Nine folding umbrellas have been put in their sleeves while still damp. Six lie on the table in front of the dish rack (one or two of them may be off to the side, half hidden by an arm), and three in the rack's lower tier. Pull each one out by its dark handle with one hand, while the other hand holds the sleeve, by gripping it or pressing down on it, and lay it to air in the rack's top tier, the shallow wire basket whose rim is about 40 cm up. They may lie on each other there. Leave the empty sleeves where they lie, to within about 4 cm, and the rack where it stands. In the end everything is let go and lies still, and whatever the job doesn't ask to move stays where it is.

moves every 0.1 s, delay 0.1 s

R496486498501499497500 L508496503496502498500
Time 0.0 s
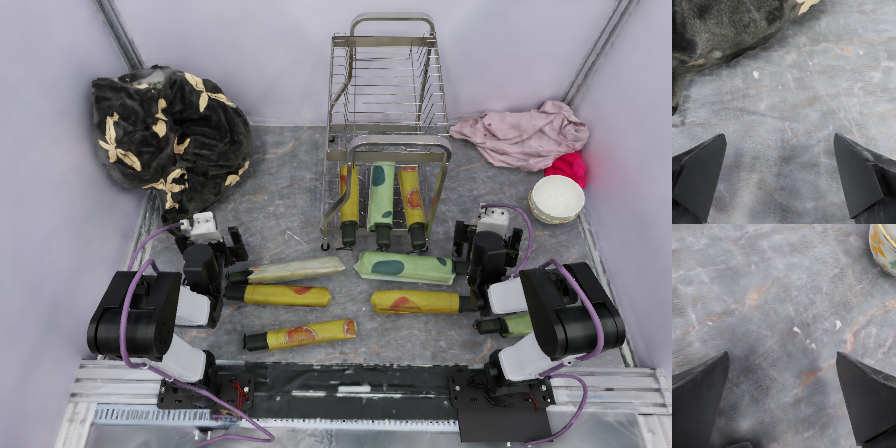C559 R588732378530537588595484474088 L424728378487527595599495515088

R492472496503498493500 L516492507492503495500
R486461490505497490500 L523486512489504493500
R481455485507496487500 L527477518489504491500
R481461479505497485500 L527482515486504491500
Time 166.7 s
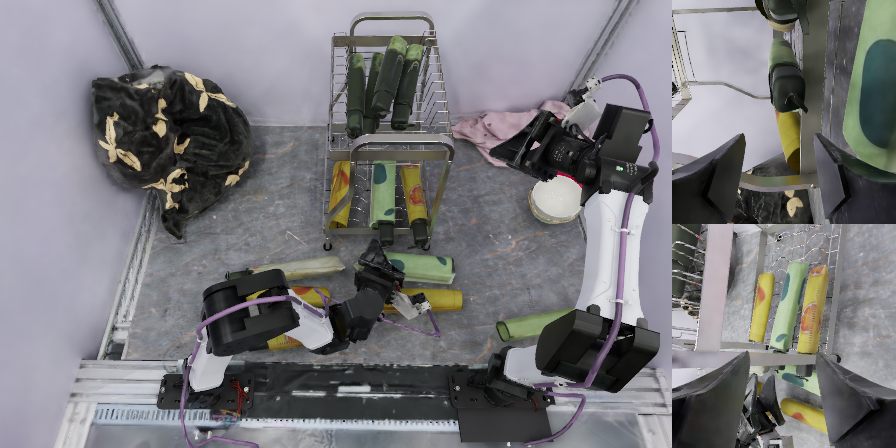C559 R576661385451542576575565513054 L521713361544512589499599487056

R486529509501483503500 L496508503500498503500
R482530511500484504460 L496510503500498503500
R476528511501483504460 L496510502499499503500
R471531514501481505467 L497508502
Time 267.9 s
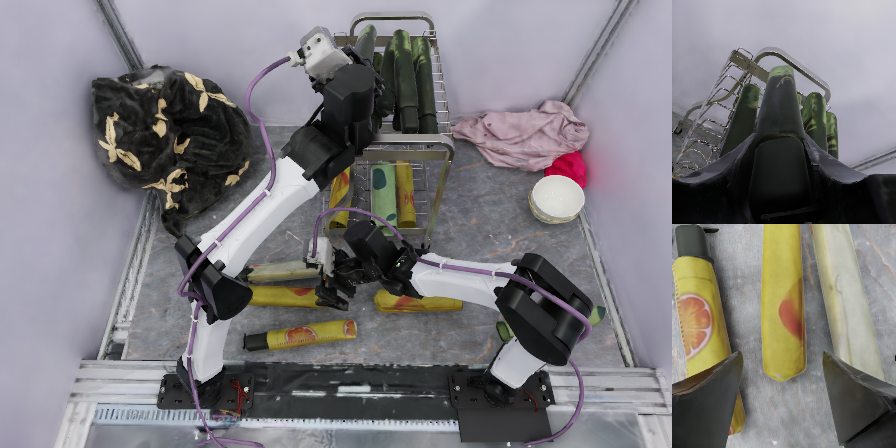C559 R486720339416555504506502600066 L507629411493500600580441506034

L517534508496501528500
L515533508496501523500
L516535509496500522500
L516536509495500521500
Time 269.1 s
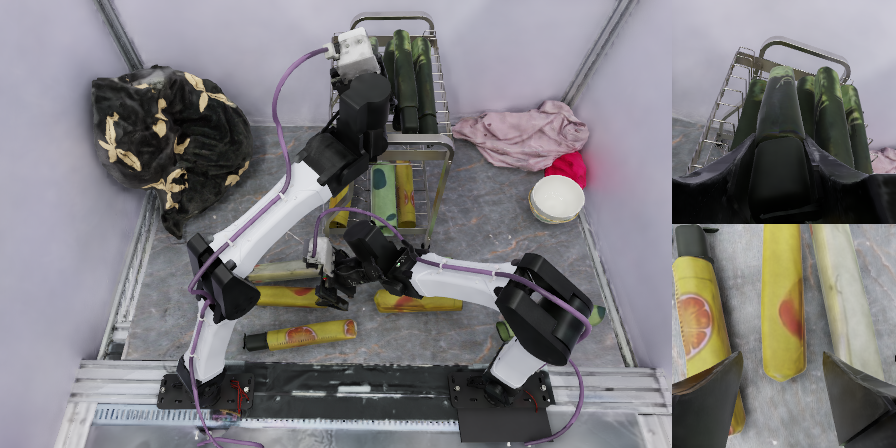C559 R486720339416555504506502600066 L512632410495499600595468504034

L506525507496499507500
L504522504495500507500
L503520503495501507500
L503519502495501506500
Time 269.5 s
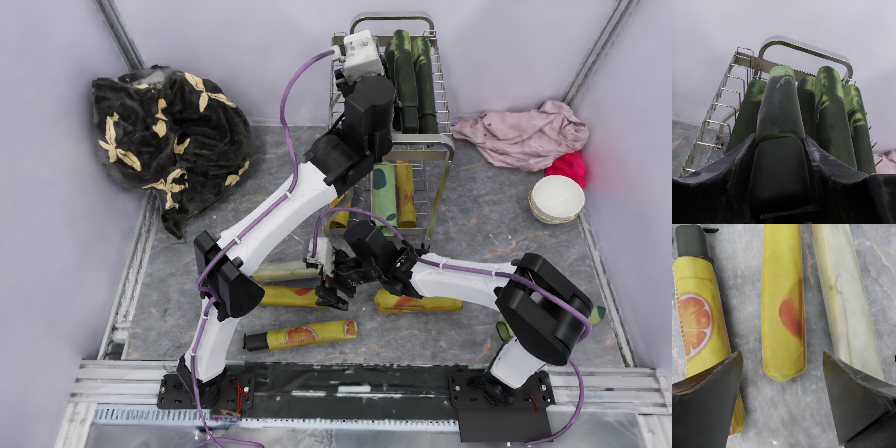C559 R486720339416555504506502600066 L513634412494498600595469505034

L503518501495501506500
L503518500495501506500
L502516501495500505500
L501514501496500504500
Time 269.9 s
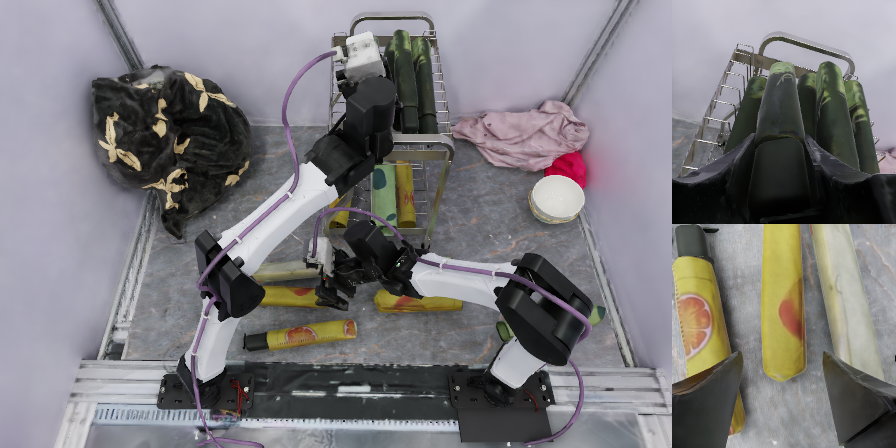C559 R486720339416555504506502600066 L514635411495499600596471505035

L500509501498500502500
L498503501
L499502501
L499501501
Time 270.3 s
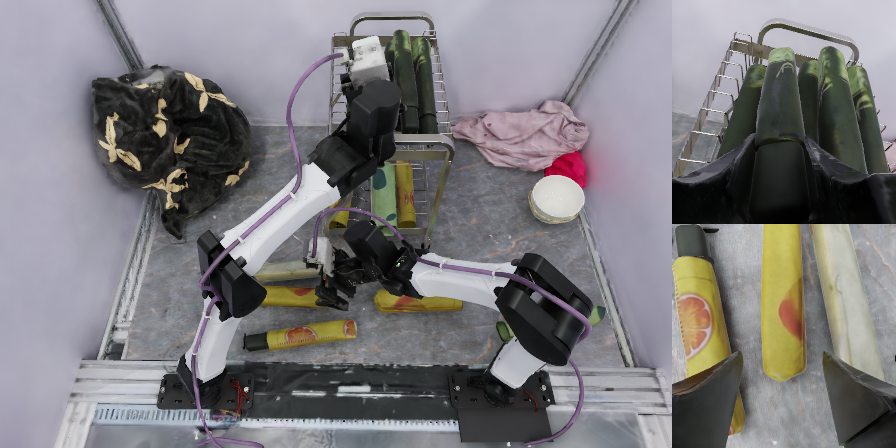C559 R486720339416555504506502600066 L515638411496502600597475504034

L499501501
hold
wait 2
L498499500
L498498500
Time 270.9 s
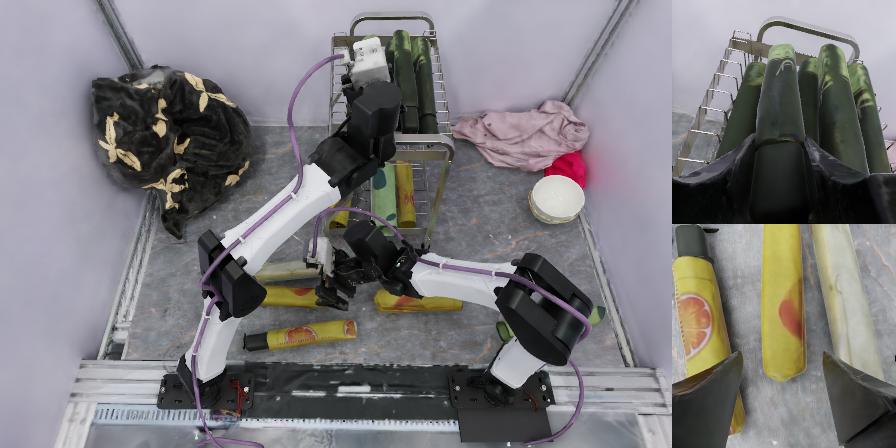C559 R486720339416555504506502600066 L515639411496502600597475504034

L498498500
L498498500
L498498500
L498498500500500500517
